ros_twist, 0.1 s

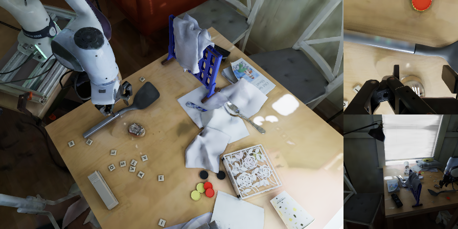R 429 -216 78, 1 -3 -100, 44 90 -2, 65. Camera 738 -534 820, -14 43 -89, 95 30 0

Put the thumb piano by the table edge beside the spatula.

twist: {linear: {x: 0.124, y: -0.068, z: -0.006}, angular: {x: 0.00, y: 0.00, z: 0.50}}
gripper: {position: 0.070}
